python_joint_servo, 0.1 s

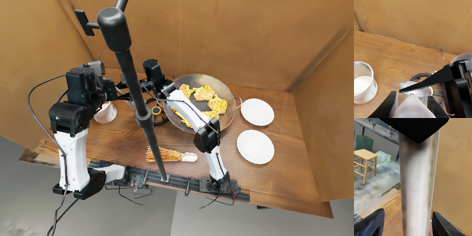R joints 44 120 125 -19 -62 -32, 279 239 423, -30 95 -10, 89 31 33, 43. L joints -8 70 119 -79 -11 -13, 257 240 504, 88 8 -48, 15 -98 12, 23. Camera -164 -45 984, 51 3 -86, 6 -100 0
right.servo_j([0.775, 2.094, 2.175, -0.326, -1.081, -0.567])
right.gripper.move(0.043)
left.servo_j([-0.143, 1.217, 2.074, -1.372, -0.199, -0.231])
left.gripper.move(0.023)

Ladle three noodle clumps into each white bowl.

right.servo_j([0.788, 2.114, 2.201, -0.326, -1.044, -0.569])
right.gripper.move(0.042)
left.servo_j([-0.144, 1.218, 2.077, -1.373, -0.200, -0.231])
left.gripper.move(0.000)
